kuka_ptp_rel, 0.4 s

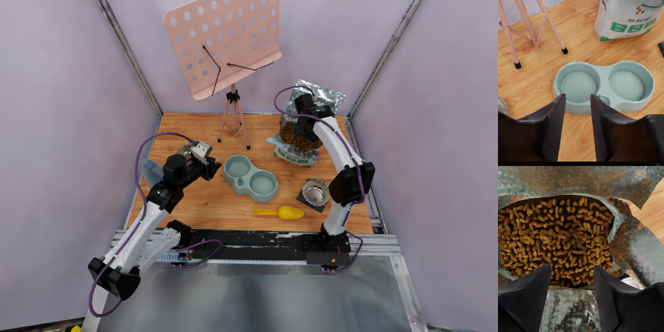R joints 18 106 109 -66 24 40, 412 -223 211, 51 -26 -82, -46 -89 -1, 50. L joints -23 42 41 -15 13 4, 252 155 251, 77 -59 -26, -61 -79 0, 30. Camera -177 9 941, 51 2 -86, 2 -100 -1

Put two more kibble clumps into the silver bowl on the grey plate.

R: PTP_REL {A1 -1.05, A2 0.61, A3 -3.97, A4 4.83, A5 -0.45, A6 -0.97}
R: GRIP(50.0)
L: PTP_REL {A1 -0.29, A2 -0.04, A3 0.09, A4 -0.09, A5 -0.89, A6 -0.35}
L: GRIP(29.9)
